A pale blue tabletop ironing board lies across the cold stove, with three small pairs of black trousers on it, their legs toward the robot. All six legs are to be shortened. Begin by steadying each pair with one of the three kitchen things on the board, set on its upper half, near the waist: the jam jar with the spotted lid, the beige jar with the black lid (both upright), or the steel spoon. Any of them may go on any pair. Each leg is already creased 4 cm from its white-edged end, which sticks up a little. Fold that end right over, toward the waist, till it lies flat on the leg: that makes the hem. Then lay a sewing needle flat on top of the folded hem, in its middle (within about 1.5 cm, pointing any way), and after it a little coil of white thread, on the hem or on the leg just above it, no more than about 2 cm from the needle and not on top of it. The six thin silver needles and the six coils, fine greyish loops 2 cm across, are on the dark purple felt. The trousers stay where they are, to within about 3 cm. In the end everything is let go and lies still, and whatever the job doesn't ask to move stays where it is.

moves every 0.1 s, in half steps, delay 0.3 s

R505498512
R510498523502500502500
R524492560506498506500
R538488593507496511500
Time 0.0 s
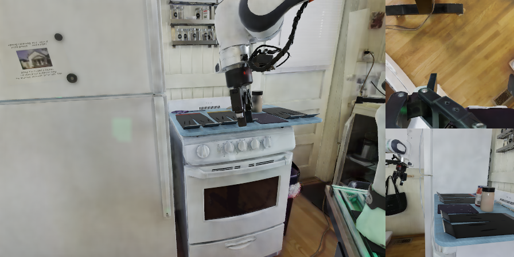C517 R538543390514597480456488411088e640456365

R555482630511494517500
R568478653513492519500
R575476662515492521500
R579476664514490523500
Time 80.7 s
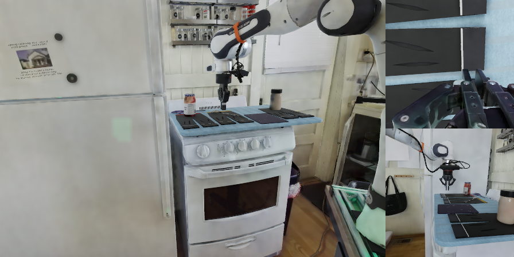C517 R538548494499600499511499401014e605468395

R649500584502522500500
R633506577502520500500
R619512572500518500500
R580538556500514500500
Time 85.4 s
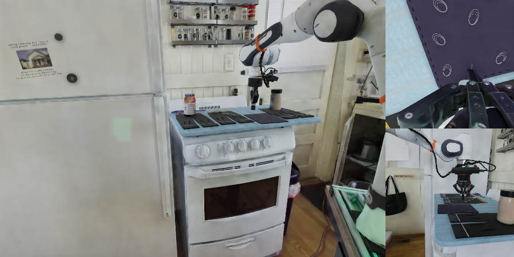C517 R581556521497600501488501401001e612469405

R510482495498502494500
R506486496
R504492498
R502496498
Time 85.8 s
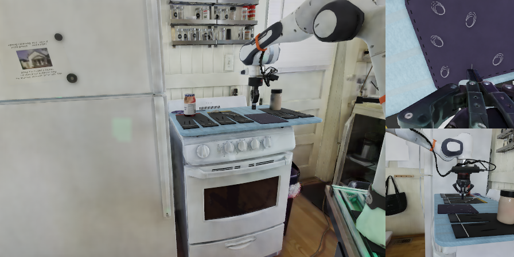C517 R581554520499600500489500401001e613469405

hold
hold
hold
R491500491500498500500
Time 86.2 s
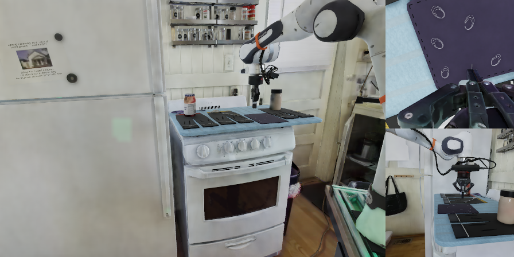C517 R582553520500600500488500401001e613469405

R481500485500494500500
R454500463500490500500
R430500445500484500500
R399500419500478500500
R378498401500474502500
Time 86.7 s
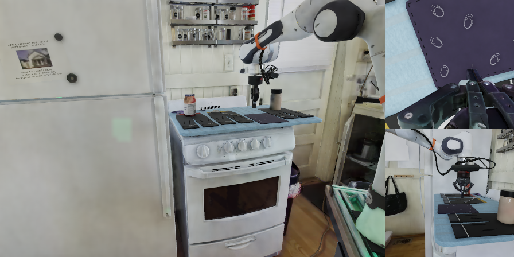C517 R581553519500600500488500401001e612469404

R369498391500470502500
R367498389502470502500
R375504393502470502500
R383510400502472504500
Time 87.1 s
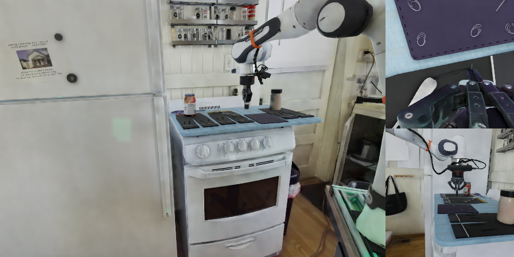C517 R566552509501600499499499400001e611467400

R409532424502478504500
R434554445502484504500
R466562472504490502500
R487562489504496502500
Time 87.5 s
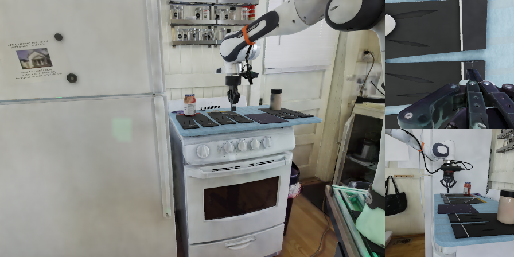C517 R544552491502600499516498401001e609465394

R496552500
R498544504
R496532506
R494524506
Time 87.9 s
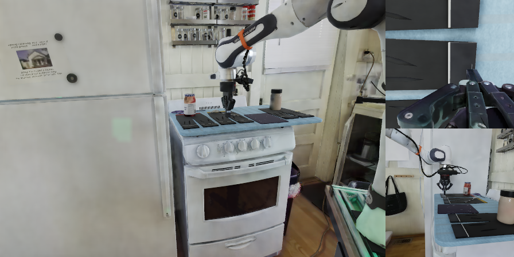C517 R541559487502600499519499402001e608465393

R491518507
R491516507
R491516507
R491516507
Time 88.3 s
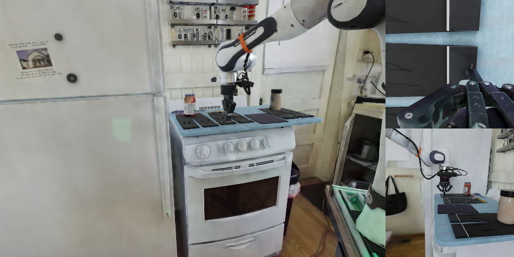C517 R541561487502600499519499402001e608465393

R492514505
R494510502
R496506502
hold
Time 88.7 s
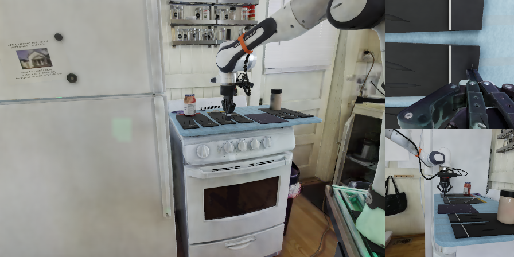C517 R540562488501600500519500402001e608466393

hold
hold
hold
R500498498498498502514
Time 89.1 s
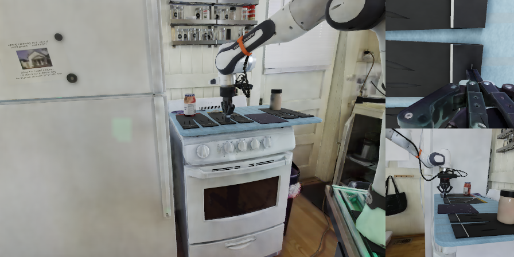C517 R540563488501600501519500402001e608466393

R498496498498498502510
R498496498498498502508
R498496498
R498480498
R500466498
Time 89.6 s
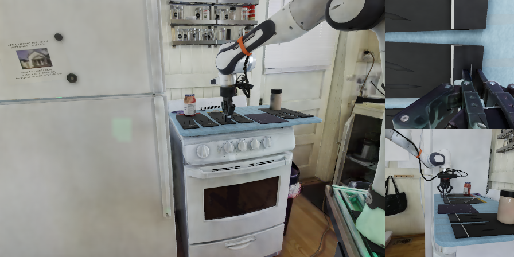C517 R540563488501600501519500402012e608466393

R508434499500504500500
R516408497498506500500
R556414502498522498500
R592430508498538498500
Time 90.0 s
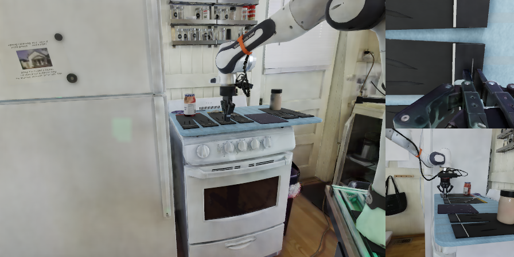C517 R540562489500600501520501402010e608466393

R641458518498560496505
R677480522498574494505
R697494518498584494507
R704498512498586494500
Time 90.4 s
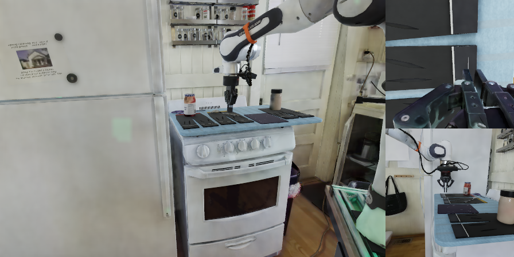C517 R545550490498600500510500400011e613463391

R688500507498582496505
R670504506500576498500
R624528500502558498500
R586552498502542496500
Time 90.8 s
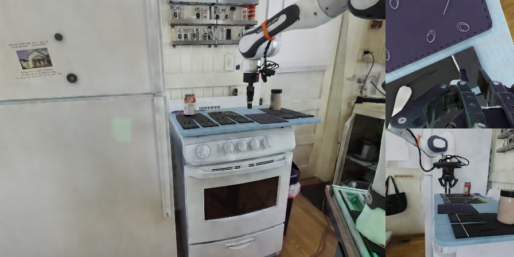C517 R576548497499600499466499406019e623460389

R547562491502526496500
R523564492502514494500
R511544493502508494500
R508524497502506494500
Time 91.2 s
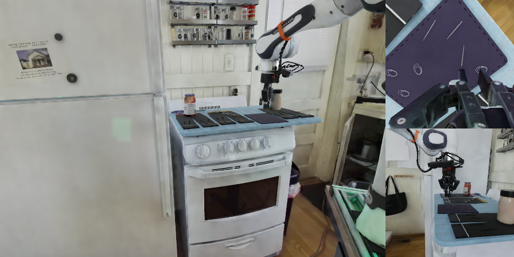C517 R592553498498600499444498417021e629459387

R508512501502506494500
R506506502502504494500
R506504500502504494500
R506506500502504494500
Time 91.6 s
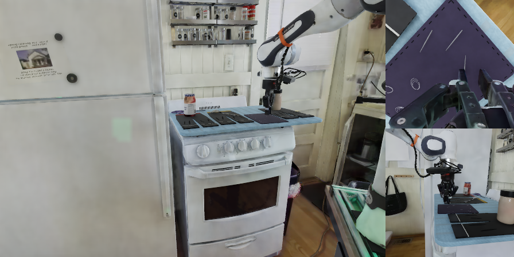C517 R592557497498600499443498418021e629459387

R506504500
R504504500
R504502500
R504500500
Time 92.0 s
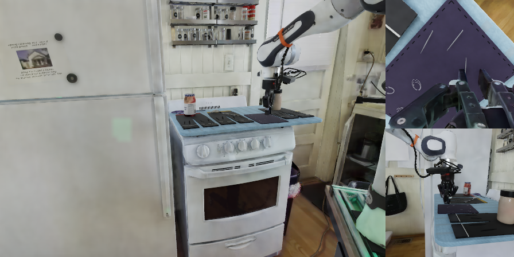C517 R593558497499600500442499419021e629459387

hold
hold
hold
hold
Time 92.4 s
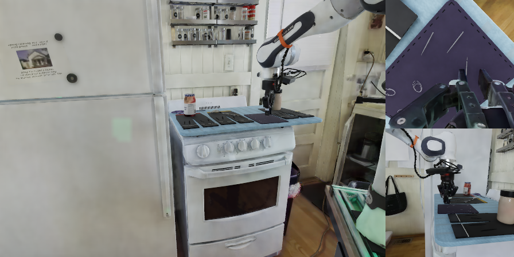C517 R593558497501600500441501419021e629459387

hold
R500508500
R500516502
R500526500
R500532502
R500536502
R500536502
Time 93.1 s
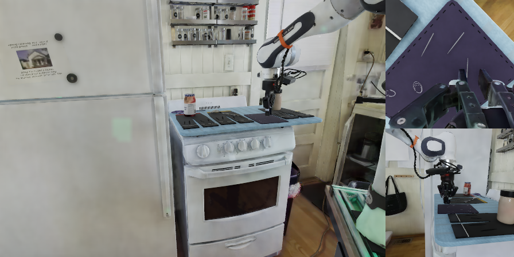C517 R593559497501600501441501419021e629459387

R498534504
R498530504
R496526504
R496524504
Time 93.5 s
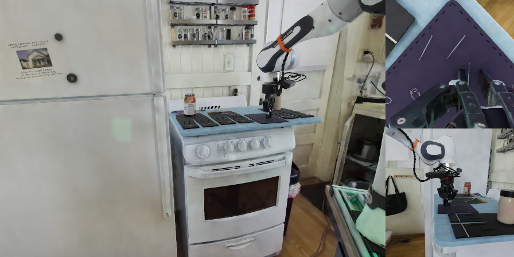C517 R594564497501600501441502419021e628459388

R496522504
R496522504
R496520504498500504479
R496518504498500504479
R498516506498498502482
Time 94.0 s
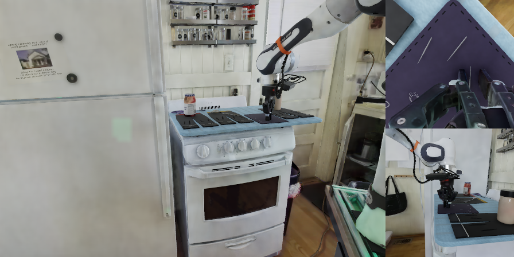C517 R594565497502600501441502419021e628459388

R501516508500498500491
R502504504
R502492504
R502462504
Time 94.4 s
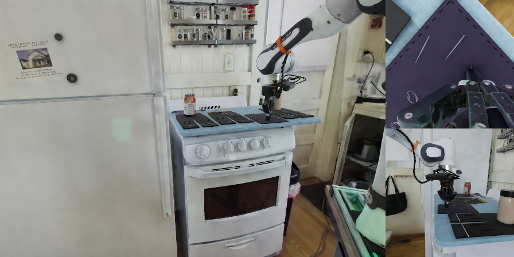C517 R593565497501600501441501420001e628459388

R502434504
R502424504
R504422498
R506440494
R507460490
R507474490
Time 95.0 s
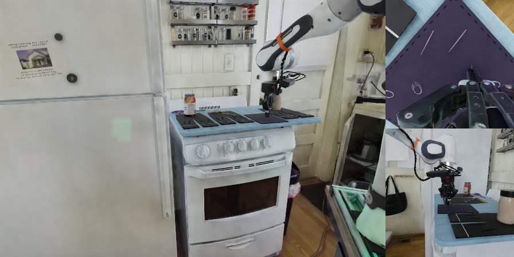C517 R592560498500600502441501419001e628459388

R507482490
R507484492
R507482492
R504484494
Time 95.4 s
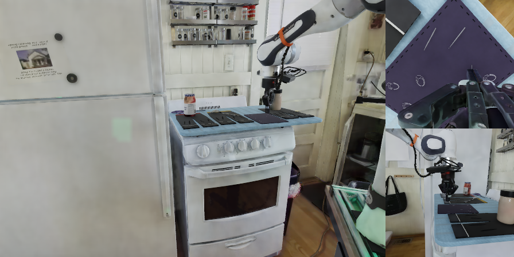C517 R592556498499600502441501419001e630459387

R502486496
R500492498
hold
hold
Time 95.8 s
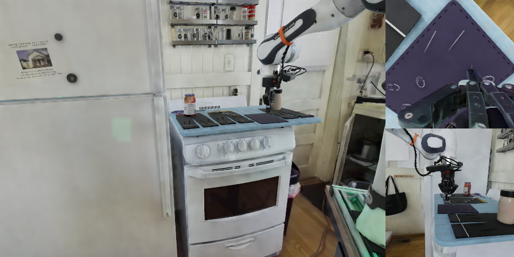C517 R593554498501600500441501419001e630459387

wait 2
R488502497500492500500
R476500496500482500499
R444498492500454500499
R416496490498428500500
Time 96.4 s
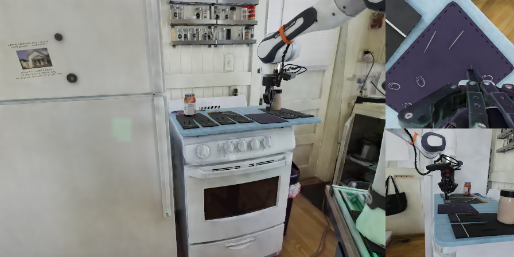C517 R593553497501600500442501419001e630458386

R387494488498404500500
R364496491498388500500
R374520495498396502500
R388544500498410502500
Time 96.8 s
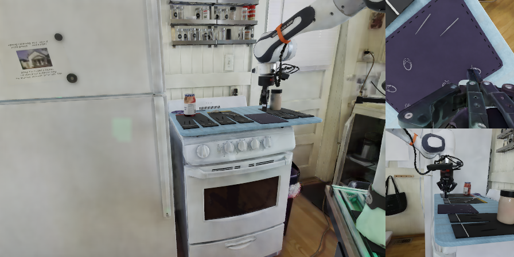C517 R584552495501600501466501406001e628459386

R427562507496440502499
R457568515498464504500
R477560518500482504500
R485548519500490506500
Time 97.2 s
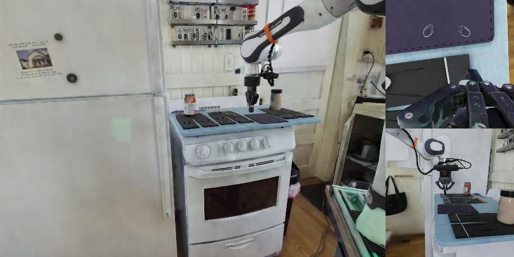C517 R569554492502600500508500400001e623460388

R487532515500494506500
R489522511501496508499
R489514511501496508499
R491512509501496508500
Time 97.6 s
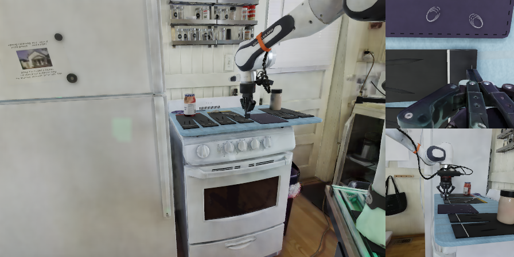C517 R566561492504600499518499402001e618461391

R491512509499496508500
R491512509499496508500
R493512508500498506500
R498510506
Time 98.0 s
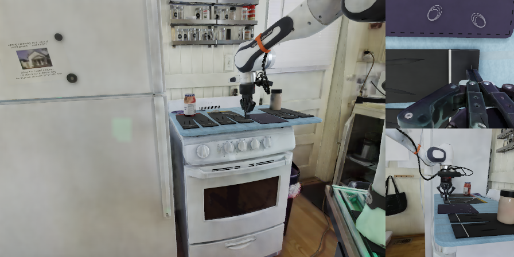C517 R565562493503600500519499402001e618462391

R500508504
hold
hold
hold
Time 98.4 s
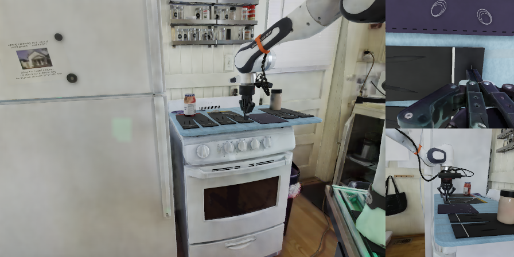C517 R564563494501600500520500402001e618462391

hold
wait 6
R500496498500500500514
R500496498500500500510
R500496500500500500508
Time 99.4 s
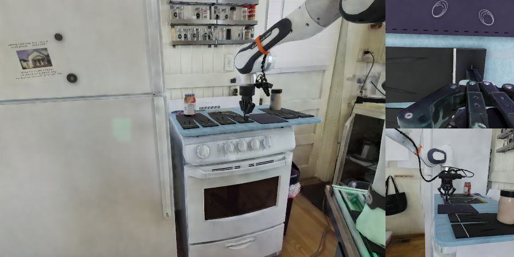C517 R564564494500600500520500402001e617462392

R500496500
R500484500
R500472500
R504442498500504500500
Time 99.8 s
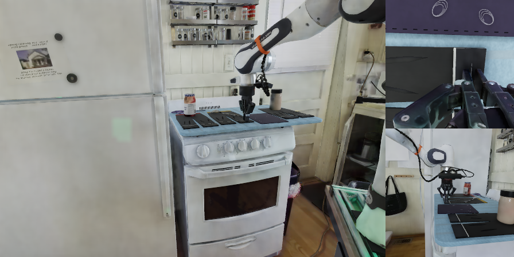C517 R564564494500600500520500402011e617462392

R510416497500506500500
R534416500498526498500
R558428504498546498500
R594454510498572496500
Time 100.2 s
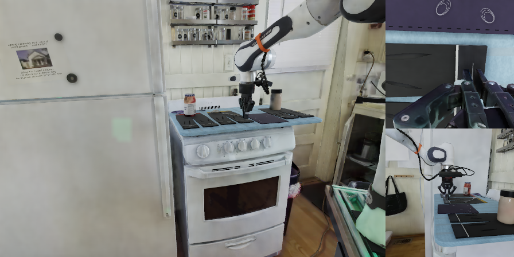C517 R564560495499600500520501402011e618462391

R619478518498592494500
R635492521498606494507
R643500518496612494507
R643500514496616494507
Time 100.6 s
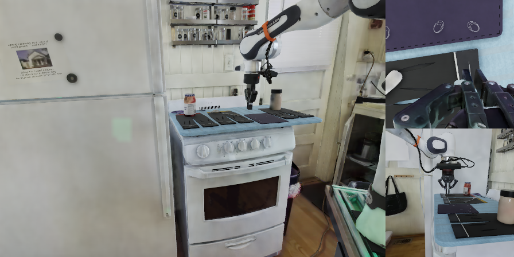C517 R571549497497600500496500400011e623460389

R642500512496616496500
R628504509498608496500
R614510506498598496500
R584532502498572494500
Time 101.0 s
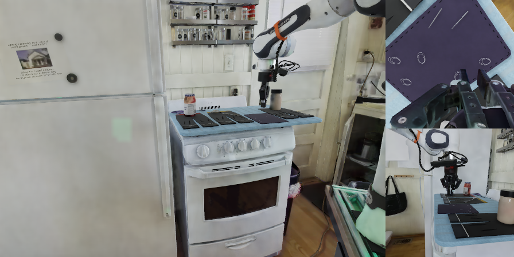C517 R593548503498600500438499422020e628459389

R556554498498550494500
R530560498500530494500
R516560497500516494500
R510542501500510494500
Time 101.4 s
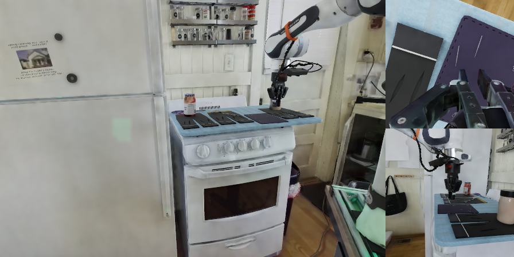C517 R606550504498600499413498450020e631459389

R508528503500506494500
R508514503500506496500
R506510502
R506508502
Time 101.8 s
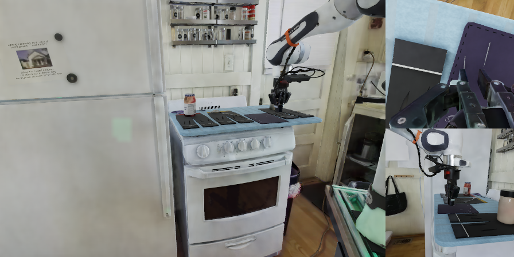C517 R608557503499600499409498458020e630459389

R506508502
R506508502
R506508502
R504506502
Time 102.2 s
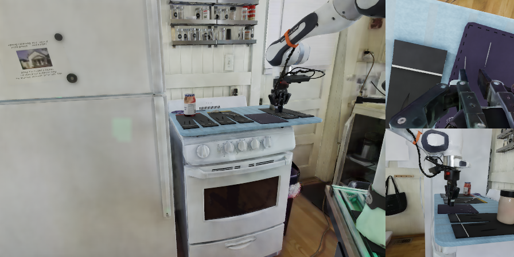C517 R608557503499600499409499459020e630459390

hold
hold
hold
hold
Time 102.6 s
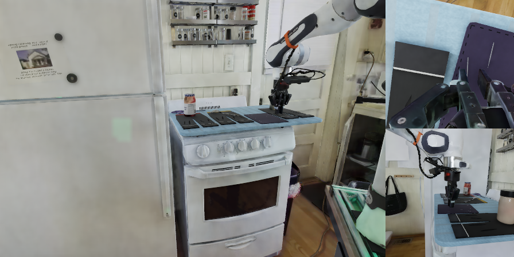C517 R609558504499600499408499460020e630459390

hold
hold
hold
hold
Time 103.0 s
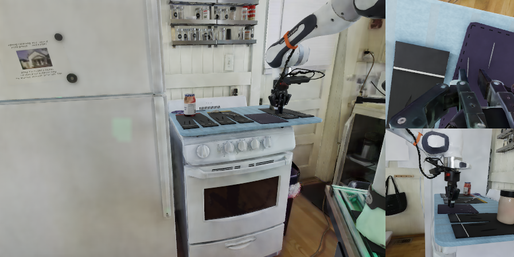C517 R609559504500600499408500460020e630460390

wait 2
R500504498
R498512498
R498522498
R498532498
R500538498
R500540498
R498538500
R496534500
R496528500
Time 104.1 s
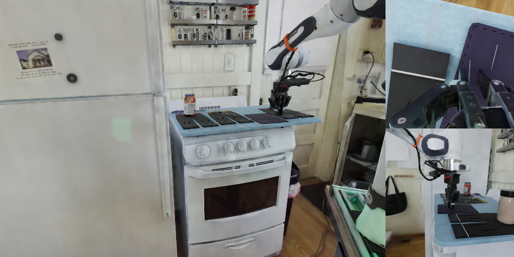C517 R609562504501600500408501460020e629460391

R494526500
R494522498
R494522498
R494520498500498504480
